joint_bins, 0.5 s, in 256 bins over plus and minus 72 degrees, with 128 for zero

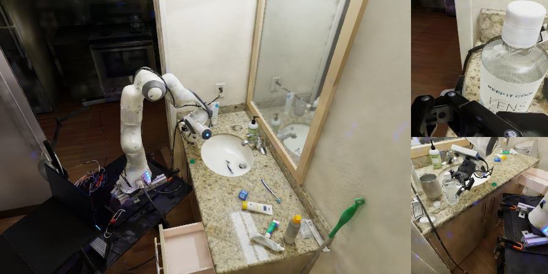R joints -36 12 11 -144 79 115 26, -6 473 76, -81 41 -42, 46 89 0, 88. Camera 1041 -589 1211, -49 58 -64, 76 64 0

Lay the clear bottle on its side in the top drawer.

128 128 128 128 128 128 128 140
